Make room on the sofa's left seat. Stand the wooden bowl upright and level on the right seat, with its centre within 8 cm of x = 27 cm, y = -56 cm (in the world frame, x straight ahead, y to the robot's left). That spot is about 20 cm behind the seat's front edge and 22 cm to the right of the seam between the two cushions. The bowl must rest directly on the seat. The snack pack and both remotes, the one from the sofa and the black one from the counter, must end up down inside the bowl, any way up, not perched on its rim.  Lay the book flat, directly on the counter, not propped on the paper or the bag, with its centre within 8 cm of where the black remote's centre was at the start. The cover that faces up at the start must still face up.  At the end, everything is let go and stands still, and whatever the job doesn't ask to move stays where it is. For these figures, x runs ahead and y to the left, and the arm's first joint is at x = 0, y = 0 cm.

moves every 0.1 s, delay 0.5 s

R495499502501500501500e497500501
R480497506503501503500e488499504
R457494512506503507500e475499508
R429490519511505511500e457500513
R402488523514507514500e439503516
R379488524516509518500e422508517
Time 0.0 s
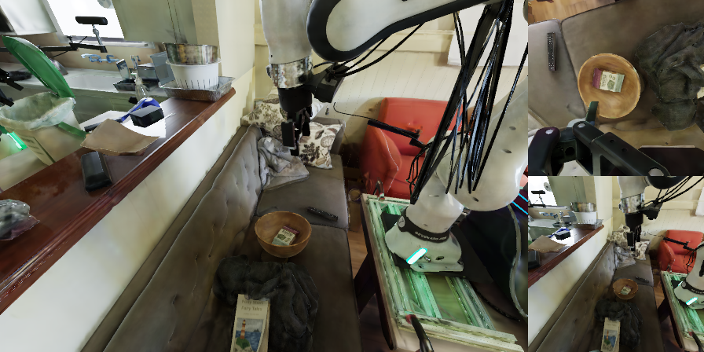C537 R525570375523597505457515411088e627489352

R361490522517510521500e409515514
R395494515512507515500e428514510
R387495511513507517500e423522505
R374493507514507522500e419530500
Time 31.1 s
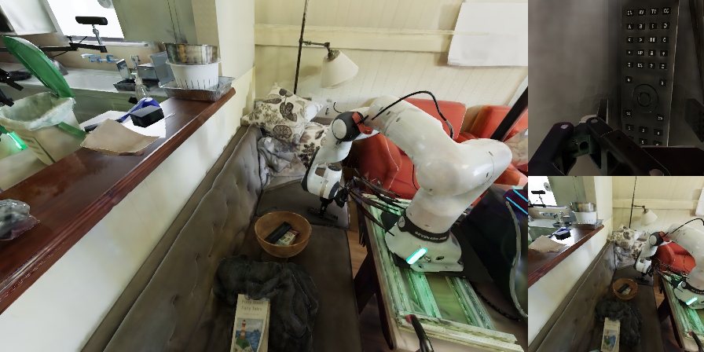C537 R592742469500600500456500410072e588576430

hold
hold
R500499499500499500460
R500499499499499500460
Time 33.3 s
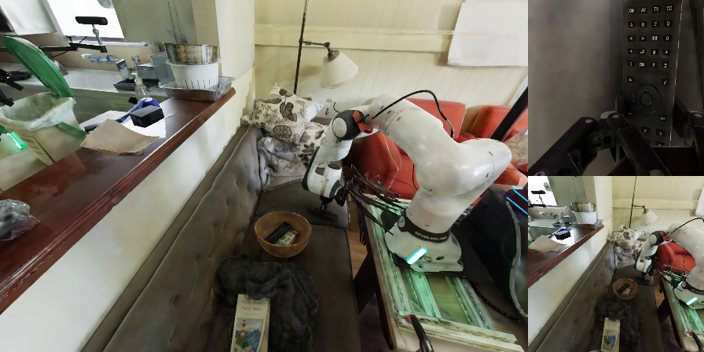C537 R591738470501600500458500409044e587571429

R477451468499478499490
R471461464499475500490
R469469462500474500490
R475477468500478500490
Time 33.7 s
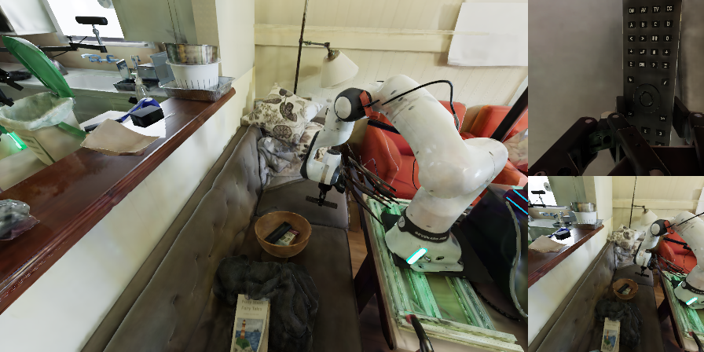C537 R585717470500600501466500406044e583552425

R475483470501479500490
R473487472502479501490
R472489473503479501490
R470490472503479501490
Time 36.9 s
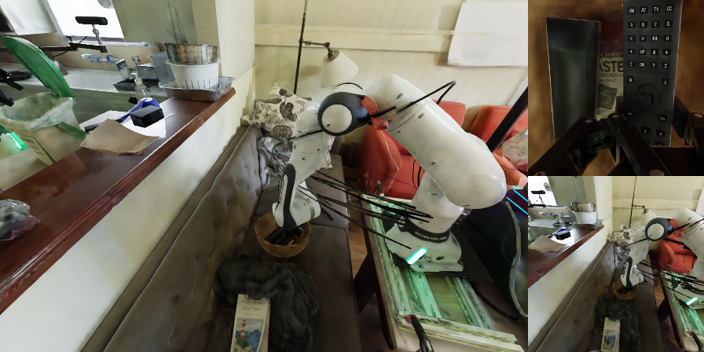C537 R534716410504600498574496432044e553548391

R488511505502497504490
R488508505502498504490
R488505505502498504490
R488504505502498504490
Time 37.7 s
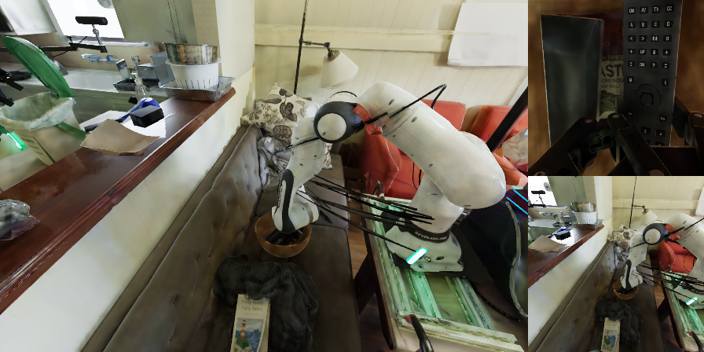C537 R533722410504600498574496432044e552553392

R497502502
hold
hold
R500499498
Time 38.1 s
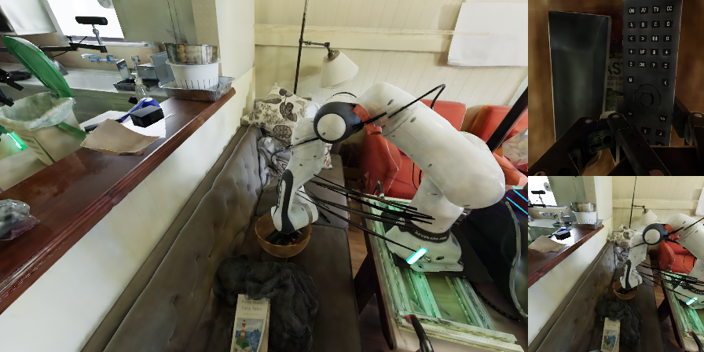C537 R532722411502600500575498433044e552554393

R500499498
hold
R502499500
R502499500
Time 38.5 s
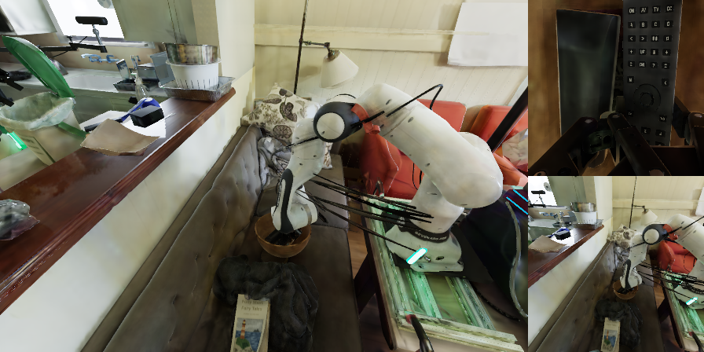C537 R531723412500600500575500434044e553555396

R502499500
R502499500
R502499500
R502499500500500499514
R502499500500500499514
R502499500500500499514
R502499500500500499508
R502499500
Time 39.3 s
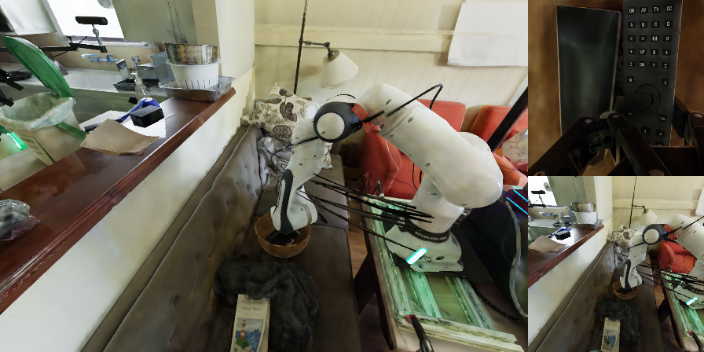C537 R530723411500600500575500434044e553555396

hold
hold
hold
hold
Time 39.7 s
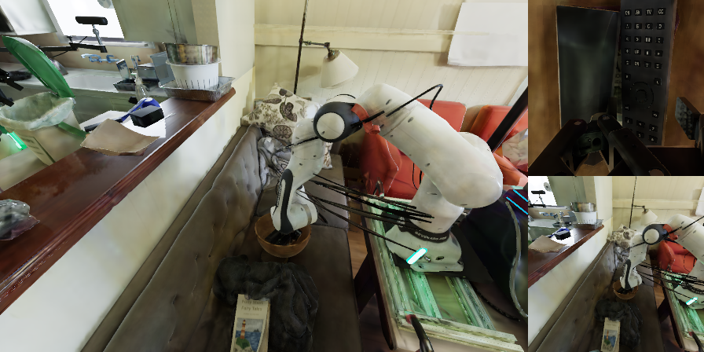C537 R530723412500600500575500434057e553555396

hold
hold
R500478499
R499457499
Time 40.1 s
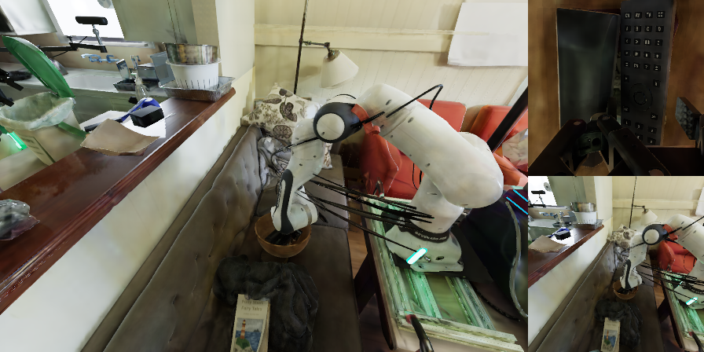C537 R531723412500600500576500435058e553555395

R499438499
R500426497
R509424491498501501500
R519427485
R532445477495501503500
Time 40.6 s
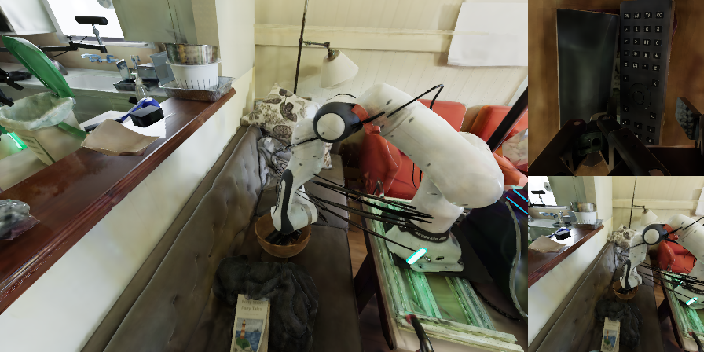C537 R531722412501600500576500435058e553553394

R538462473493500505500
R538475474493499507500
R528484488496499506500
R521490493497498506500
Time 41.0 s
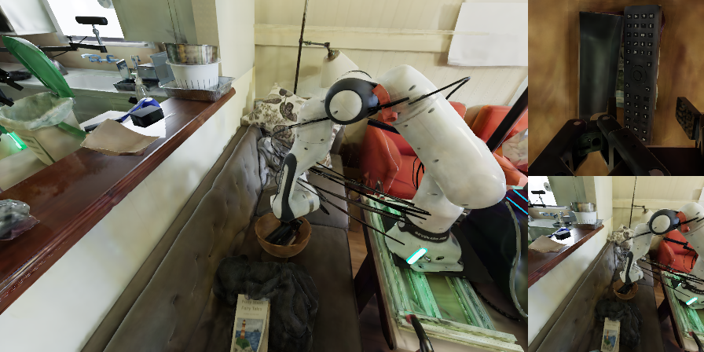C537 R530704412500600500575500434058e557537390

R513493493498497506500
R508494491499497506500
R506495492499497506500
R503497494499497506500
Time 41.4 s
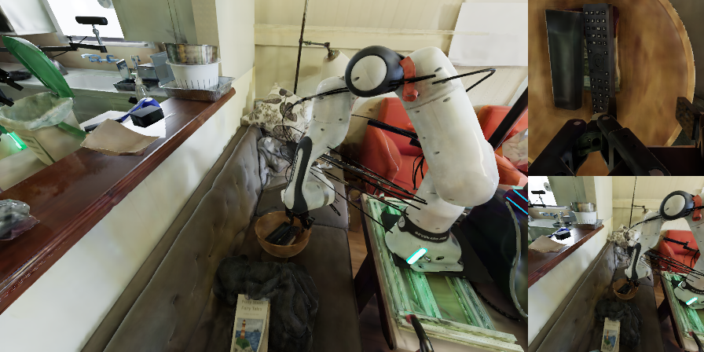C537 R540693403497600493574498432058e567525395

R501498496500497505500
R499499498500498505500
R498500498500498505500
R497500498500498506500
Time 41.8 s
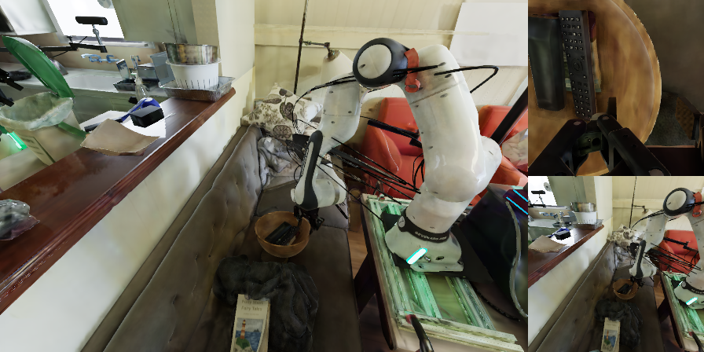C537 R548691400495599490573497432058e575524404

R497501499500498506500
R494501501501498505500
R492501502501498505500
R489501503502498504500
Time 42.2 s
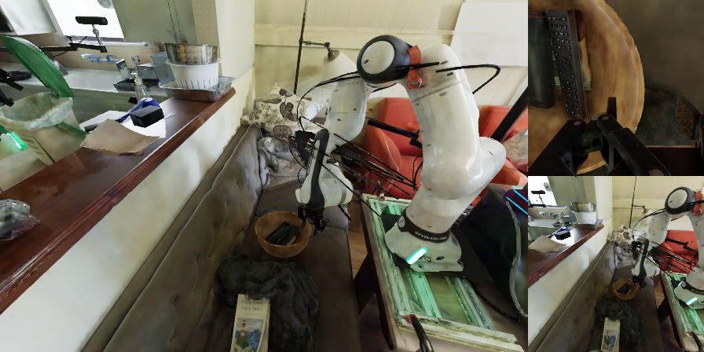C537 R551690398493599488574496432058e579524407

R488501503502498504500
R488501504502498504500
R488501504502498504500
R490501503501498504500
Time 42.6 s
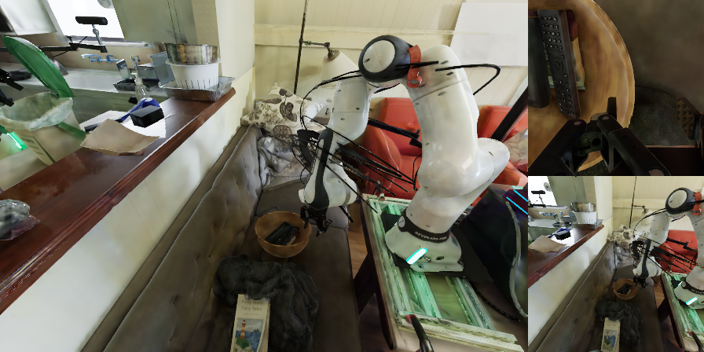C537 R553690396492599486574496432058e583525410

R493502503
R496502503
R497502503
R498501501
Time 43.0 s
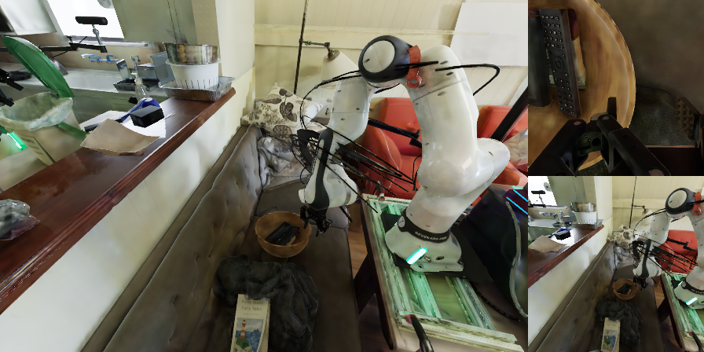C537 R553690396492599487574497433058e583525411

hold
hold
hold
hold
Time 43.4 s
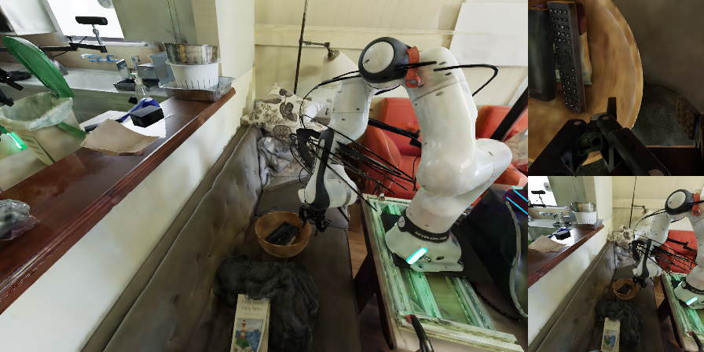C537 R551690397489599488575500434058e584526413

hold
R500513498500500499493
R499524496500500499493
R499526496500500499494
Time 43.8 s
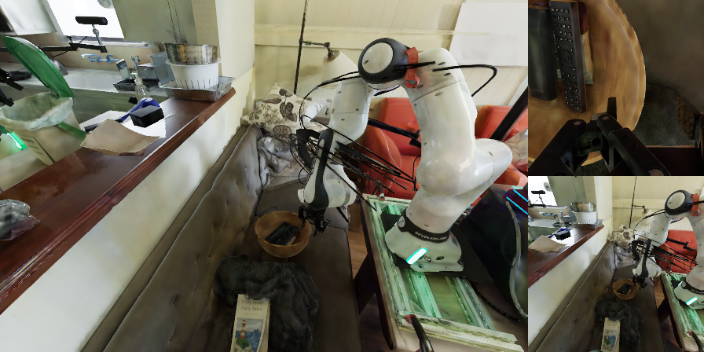C537 R550690397488598487575501434058e584527414

R499531496
R499531498
R499529499
R500522501
R500520501
R500517502
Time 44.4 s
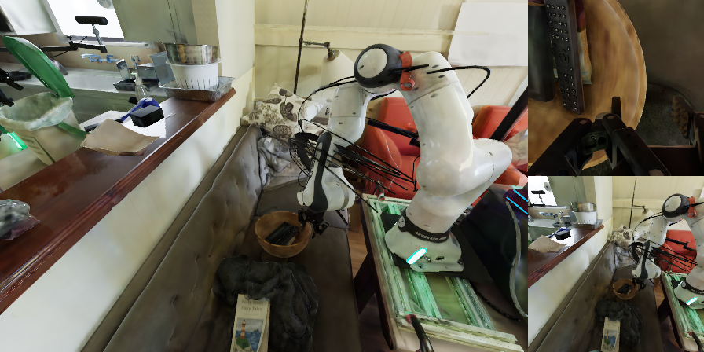C537 R550694396488598487575500434050e583531416

R501516502
R501515502
R501515502
R501515502
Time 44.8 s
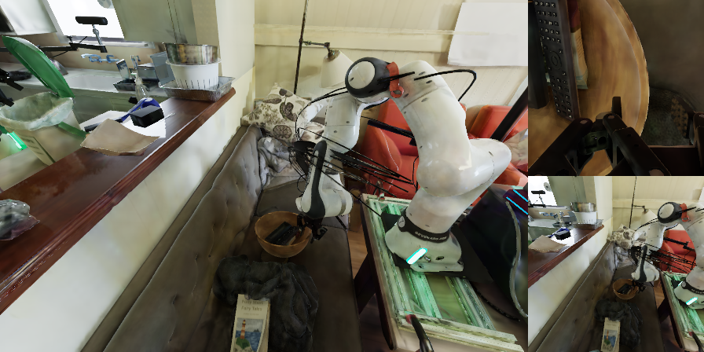C537 R549700394488598486575500433050e581539419

R501514502
R502511502
R503508503
R503505503
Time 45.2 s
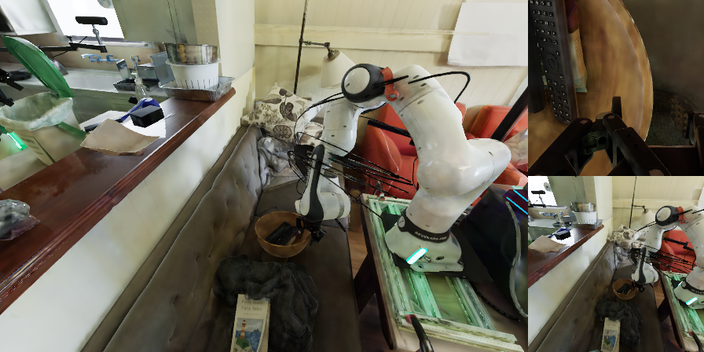C537 R548704394488598486574500433050e580543420

R503504503
R503503503
R503503503
R503503502
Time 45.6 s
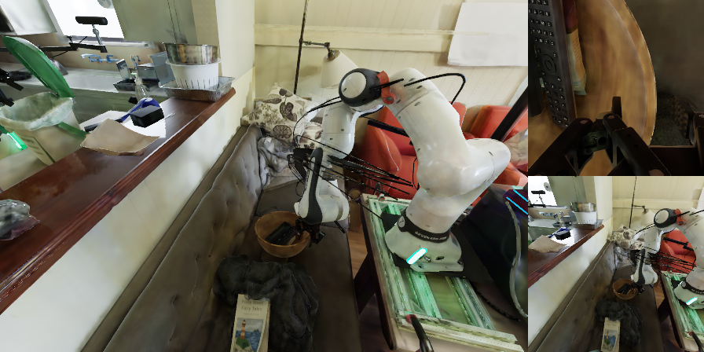C537 R548707394488598486574500433050e579546420

R502502501
hold
hold
hold
hold
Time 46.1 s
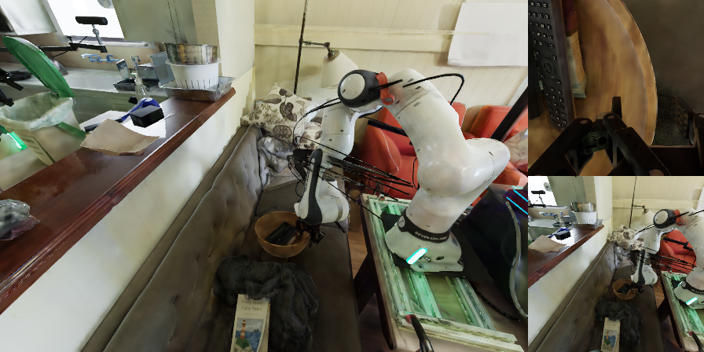C537 R549707394488598487575500434050e578547420

R500500500500501500460
R499500500500501500460
R500500500500501500460
R500500500500501500462
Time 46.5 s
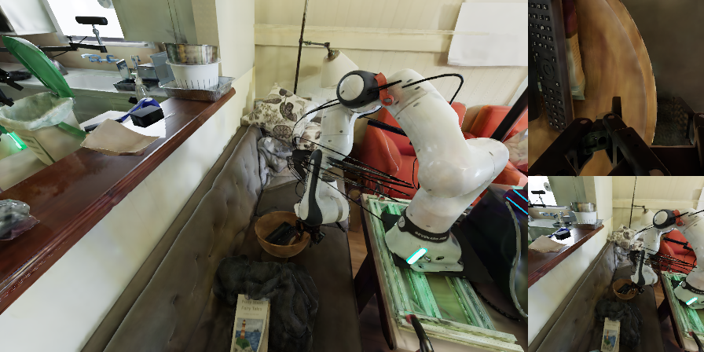C537 R549708395489599487575500434050e577547420

R500500499500501500471
R500500499500501500480
R500500499500501500489
R498498499500500501491
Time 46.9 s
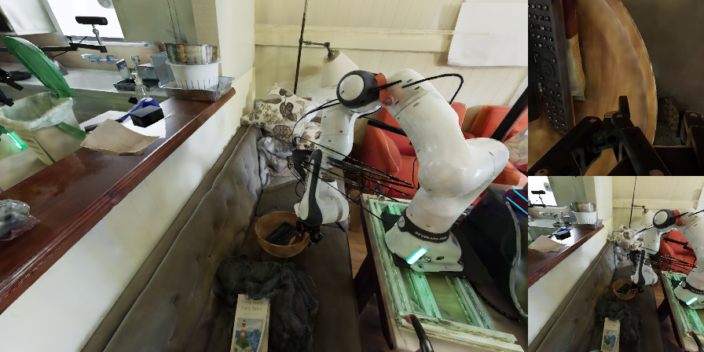C537 R549708395489599488575500434034e577547420

R498498499500500501491
R498498499500500501491
R498498499
R498498499
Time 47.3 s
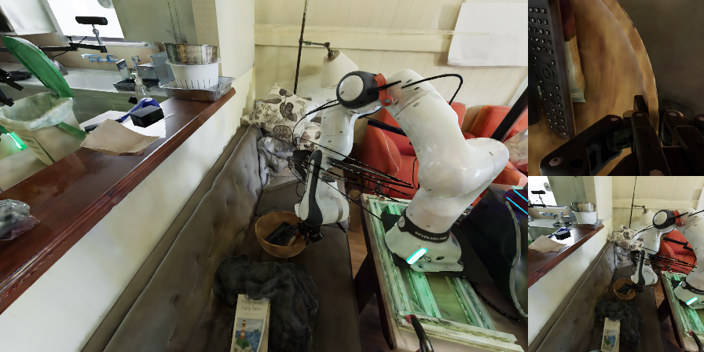C537 R549708395489599488575500434009e577547420

R498498499
R498498499
R500480514504503501491
R503462529508506501491
R508457541509507500491
R514455550510508500490
R517456555510508499490
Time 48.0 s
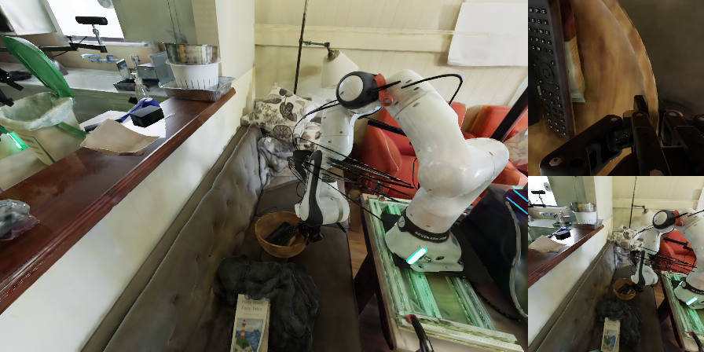C537 R549708395489599488575500433009e577547420

R515464542508506499490e513458486
R519473541506505498490
R520481542505505498490
R521485546505505498490
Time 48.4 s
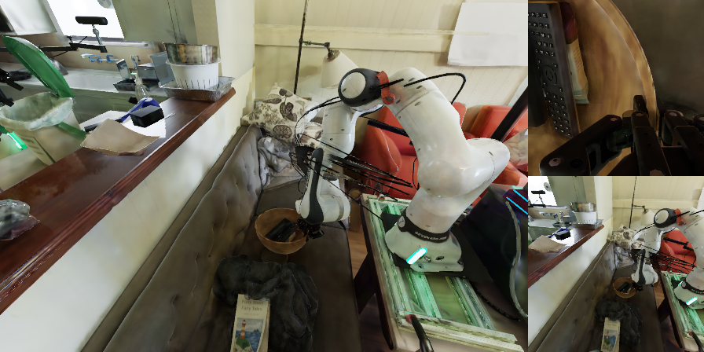C537 R550705400488599493571504430010e579545420

R516486539504504499490
R515487543504504499490
R514488547504504500490
R515489553504504499490
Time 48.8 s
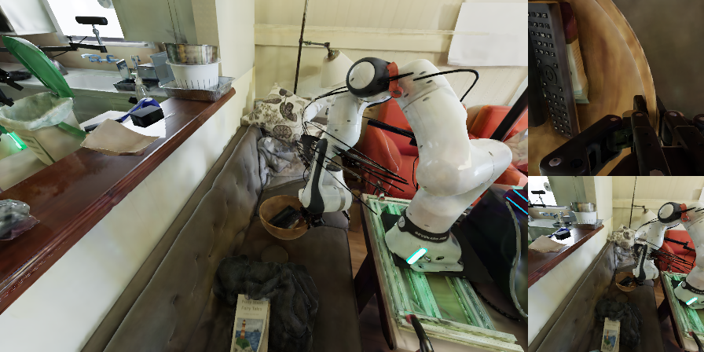C537 R554699412488599500567508426010e583538420

R511488545504503500490e510483496
R514488546504503499490
R516488547504504499490
R519489550504505499490
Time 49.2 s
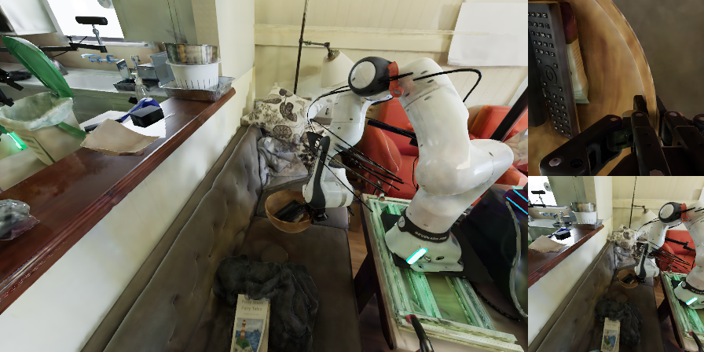C537 R560700421490599504563510423010e587537421

R515488543504505500490
R518489545504505500490
R521491546504504501490
R525494549504504501490
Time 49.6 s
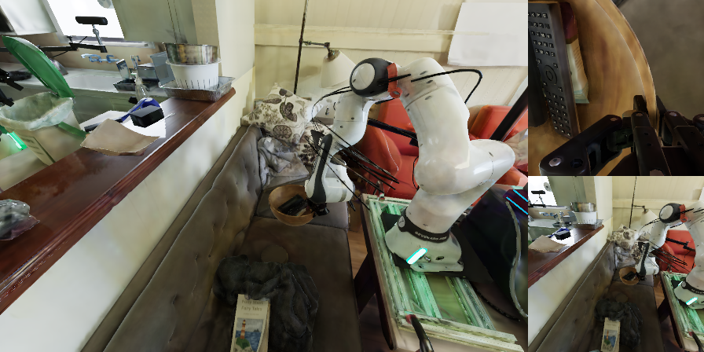C537 R564701432491599507560511421010e590538423

R520494541503503501490
R524496541503503501490
R527498542504502500490
R530500545504502500490
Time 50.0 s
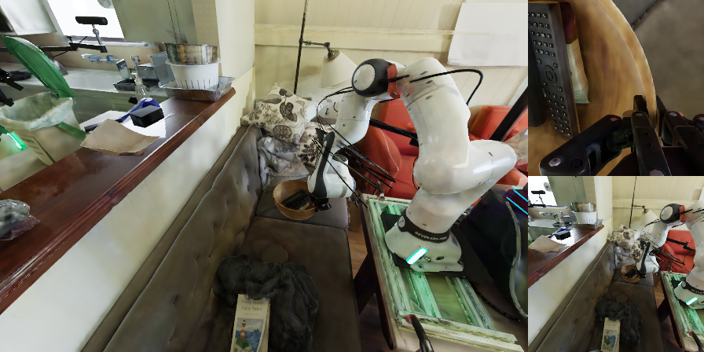C537 R569701441491599510557513419010e593538425

R525498539504501500490
R527500540504501501490
R529501541504501501490
R528501540504501501490
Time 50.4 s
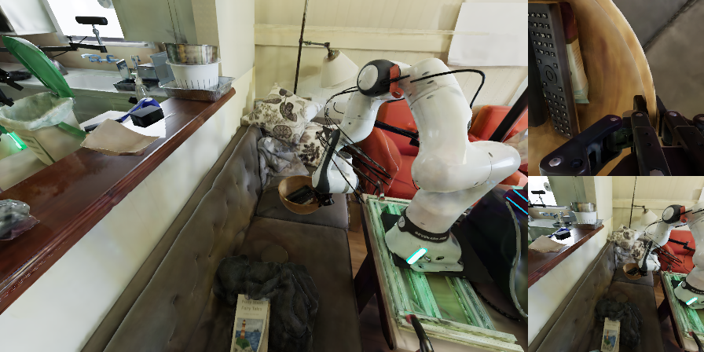C537 R576702450491599512552516416010e600539428

R529505540504501500490
R527508538503500500490
R519505531
R516507527
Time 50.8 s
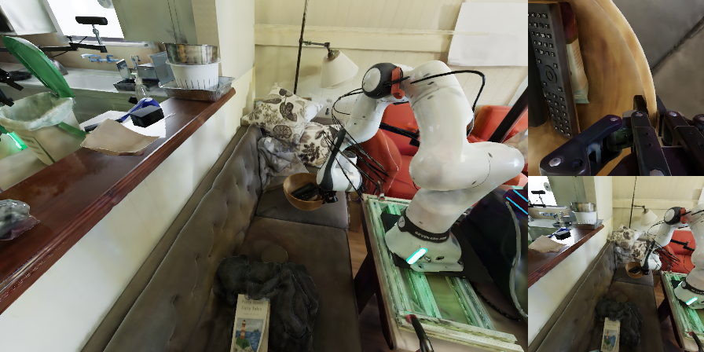C537 R583704458490598515550518415010e607542431

R513508525502498499490
R512508523502498499490
R511504521502498499490
R511503520502498499490
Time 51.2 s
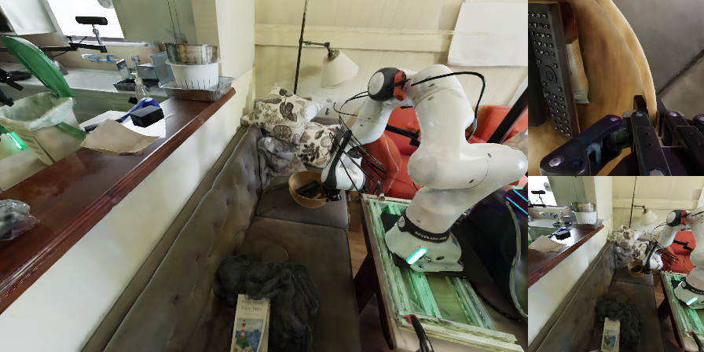C537 R591708465489598517547520414010e614546433

R510501520502498499490
R510500520502498498490
R510500519502498498490
R510500519502498498490
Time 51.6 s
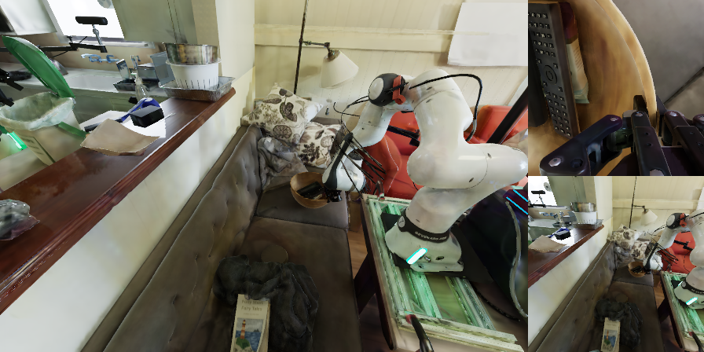C537 R594713468489598517547520414010e617551435

R510500518502498499490
R510500518502498499490
R510499516
R510498514
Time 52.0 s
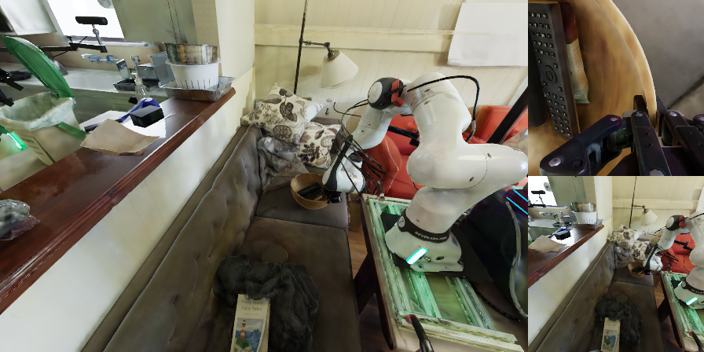C537 R595716469489598517547520414010e618554436

R509498514
R509497513
R509497513
R509497513
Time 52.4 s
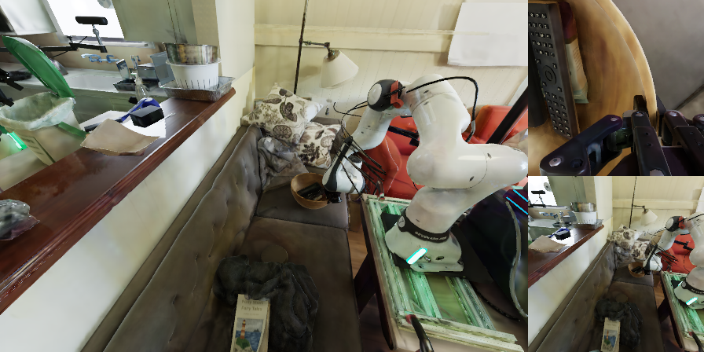C537 R595717471488598517547521414010e618555436

R508497512
R506497509
R503497506
R500497501
R498497499
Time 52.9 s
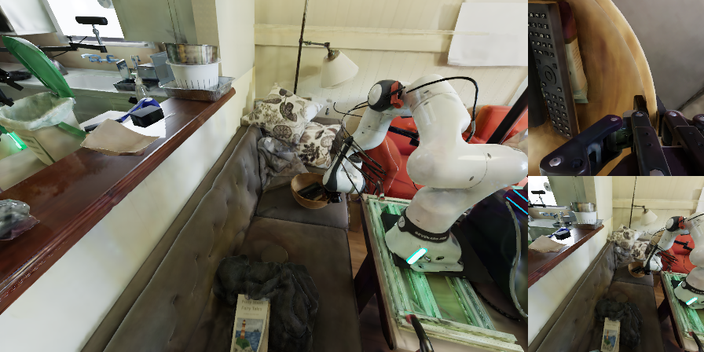C537 R596717472488598518548521415010e619555436

R497497498
R497497498
R498497498
R498497498
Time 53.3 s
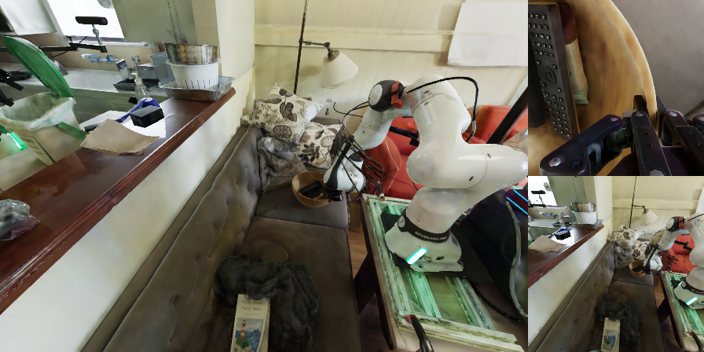C537 R598717475489598518548521415010e620556436

R498497498
R498497498
R498498498
R499498498
R500498499
R501497499
R501498500
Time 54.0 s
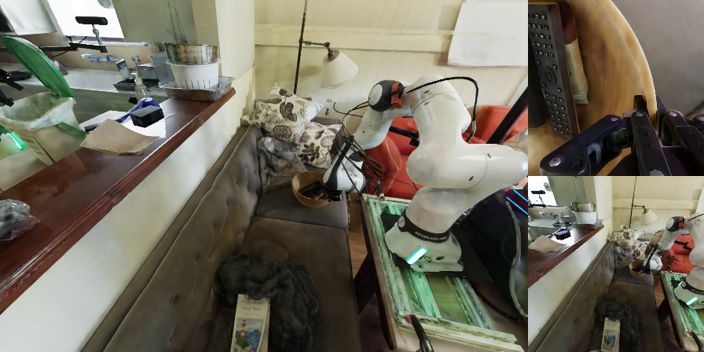C537 R598717475489598518548521415010e620556436

R501498500
R501498501
R501498501
hold
hold
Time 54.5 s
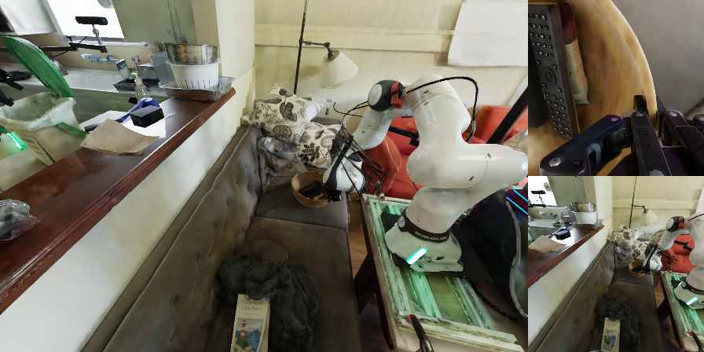C537 R597717474489598518548521415010e619555436

hold
hold
hold
R501501500500500500539
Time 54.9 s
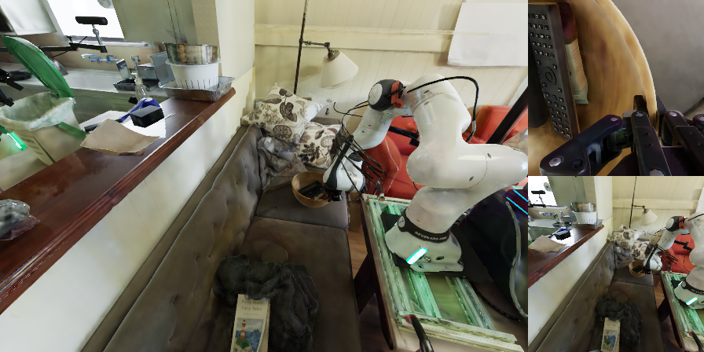C537 R597717474489598518549521415010e619555436

R501501500500501500539
R501501500500500500538
R500505496499500500529
R500509492498500500521
R500511490498500500512
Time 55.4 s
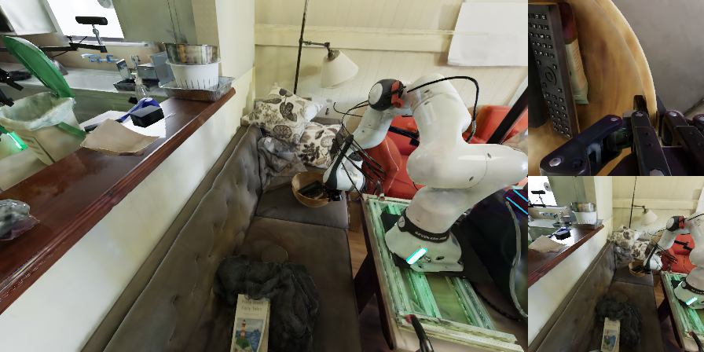C537 R597716474489598518549521415010e619555436

R500511491
R500510495
R500508498
R500506501
